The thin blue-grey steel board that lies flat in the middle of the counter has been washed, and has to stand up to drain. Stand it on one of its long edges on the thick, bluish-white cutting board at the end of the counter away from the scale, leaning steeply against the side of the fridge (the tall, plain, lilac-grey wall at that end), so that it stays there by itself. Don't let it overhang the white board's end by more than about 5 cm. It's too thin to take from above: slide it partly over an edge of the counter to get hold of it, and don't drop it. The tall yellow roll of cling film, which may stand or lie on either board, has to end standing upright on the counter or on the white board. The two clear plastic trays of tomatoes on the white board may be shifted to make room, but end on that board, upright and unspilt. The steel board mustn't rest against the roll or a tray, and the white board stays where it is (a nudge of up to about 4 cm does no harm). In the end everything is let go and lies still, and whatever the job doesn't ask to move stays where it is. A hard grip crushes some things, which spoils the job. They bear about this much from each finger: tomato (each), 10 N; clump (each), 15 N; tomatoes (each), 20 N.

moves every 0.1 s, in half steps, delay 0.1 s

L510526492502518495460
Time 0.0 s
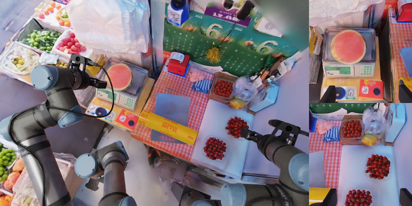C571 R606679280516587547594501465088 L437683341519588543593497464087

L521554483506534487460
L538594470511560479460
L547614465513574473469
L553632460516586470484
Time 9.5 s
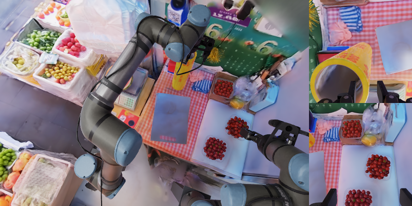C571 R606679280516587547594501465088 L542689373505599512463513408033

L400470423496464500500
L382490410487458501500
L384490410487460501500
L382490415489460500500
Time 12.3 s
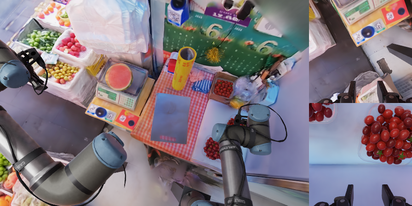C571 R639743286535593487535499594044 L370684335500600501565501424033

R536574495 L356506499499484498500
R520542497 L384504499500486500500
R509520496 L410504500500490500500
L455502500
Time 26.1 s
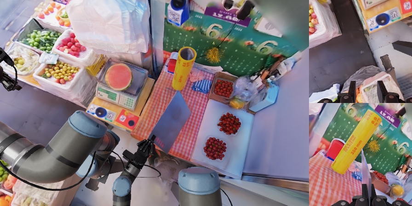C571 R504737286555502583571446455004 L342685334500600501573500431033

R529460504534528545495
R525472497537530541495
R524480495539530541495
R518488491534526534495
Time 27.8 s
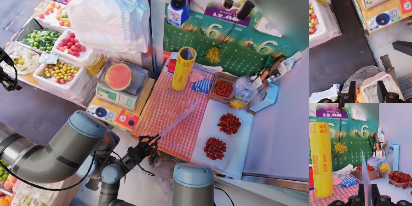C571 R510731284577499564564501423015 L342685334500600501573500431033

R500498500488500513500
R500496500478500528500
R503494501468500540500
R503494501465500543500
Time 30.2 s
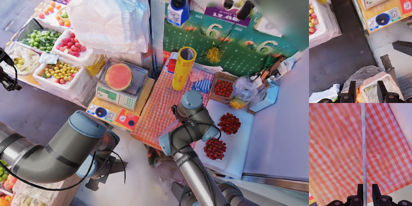C571 R537732306499600500564501423016 L342685334500600501573500431033

hold
R500500500500500500484
R500498500500500500484
R500496500500500500484
R500496500
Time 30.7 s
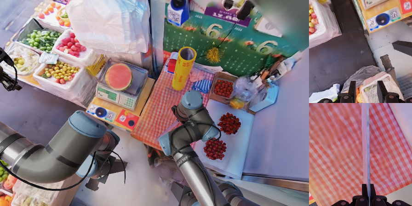C571 R537732306499600500564501423004 L342685334500600501573500431033

R503462501
R504428500
R513386499
R519374495502498499496
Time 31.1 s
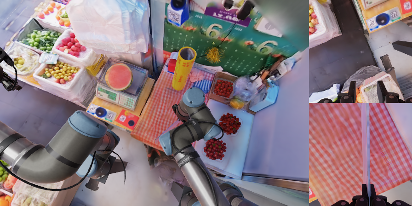C571 R538724306500600500564500423004 L342685334500600501573500431033

R541384491502494499496
R561406487499490498496
R595442481499486496495
R613460476499482496496
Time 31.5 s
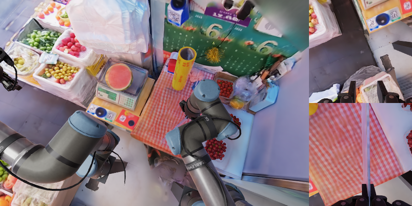C571 R546706304500600499567499426004 L342685334500600501573500431033

R634486470498478494496
R640494468496478495496
R643500466496476495496
R643500466496476495496
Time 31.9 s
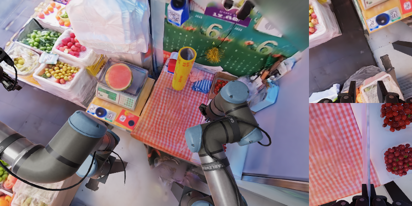C571 R570702298504600498576496435004 L342685334500600501573500431033

R643500466498476494496
R645500466497478493496
R645500466497478493496
R646500468495476493496
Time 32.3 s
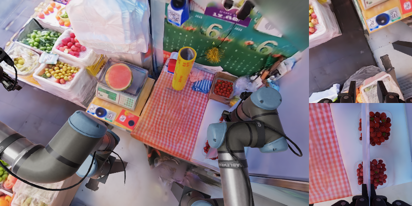C571 R596703292508600496585492448004 L342685334500600501573500431033

R642500469496476495496
R640500470496476495495
R615500475499482496496
R592498482499486496496
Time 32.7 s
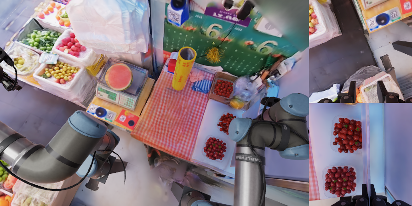C571 R622703286511599495591487461004 L342685334500600501573500431033

R547498493499494498495
R521496498
R501496504
hold
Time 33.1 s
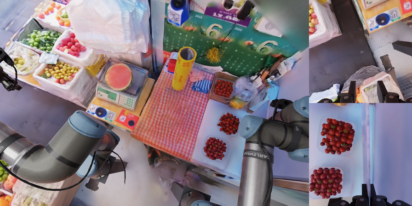C571 R631703284513599495593486465004 L342685334500600501573500431033

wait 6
R500530500
R502558499
R502588499
R502592499502502499496
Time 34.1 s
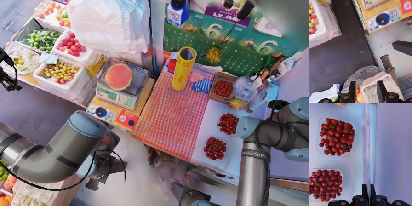C571 R631709285513599495593486465004 L342685334500600501573500431033

R503584497
R503568497
R504542499
R502530499
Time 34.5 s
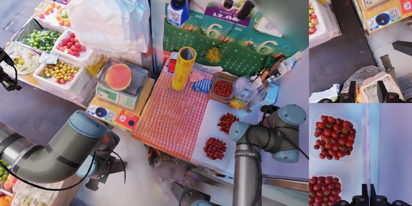C571 R631723285513599496592486464004 L342685334500600501573500431033

R502512499500500500514
R501506497500500500509
R512502493496500489517
R524502489491498476508
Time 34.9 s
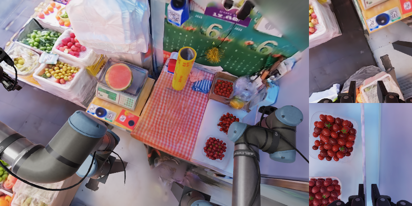C571 R631725285514599496592486465014 L342685334500600501573500431033

R529502487487498466516
R528500485485498467510
R528498485485500467508
R530496484487500466500
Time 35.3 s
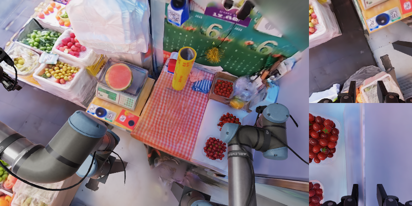C571 R637725283533594489588465467030 L342685334500600501573500431033

R529496487487500466500
R529496487487500466500
R527498487488500468500
R525502486489500470500
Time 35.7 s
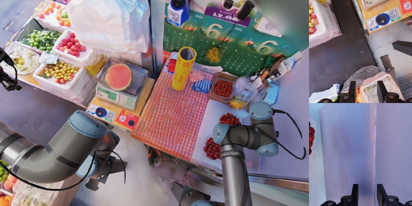C571 R643724281554582481577442471030 L342685334500600501573500431033

R514502491491500482500
R505504496495502493500
R501504497
hold
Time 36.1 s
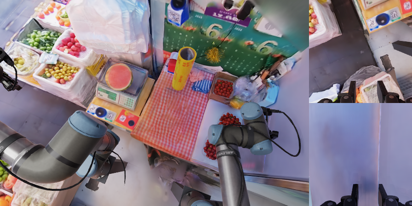C571 R645724280561576478572436473030 L342685334500600501573500431033

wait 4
R499492498
R499482498
R500474500
R499472503
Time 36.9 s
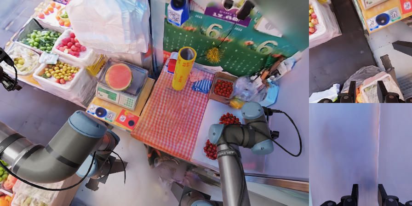C571 R645722279560577477572436473030 L342685334500600501573500431033

R493470505
R489468504
R466450513
R446434521
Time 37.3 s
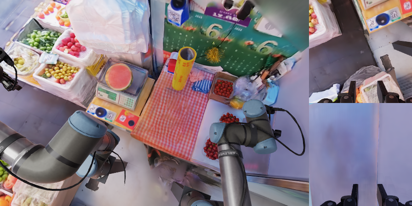C571 R643717280560577477572436473030 L342685334500600501573500431033

R438432524
R448444520
R472468511
R490484506
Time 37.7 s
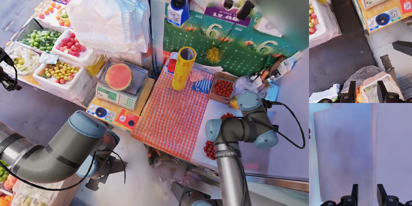C571 R634706283560577477572436473030 L342685334500600501573500431033

hold
hold
hold
hold
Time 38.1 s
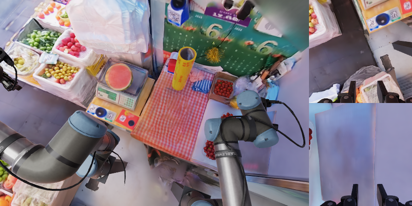C571 R633706284560577477572436473030 L342685334500600501573500431033

hold
hold
hold
hold
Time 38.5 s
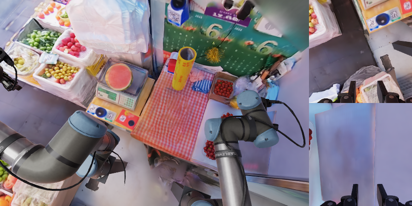C571 R633705284560577478572436473030 L342685334500600501573500431033

hold
hold
hold
hold
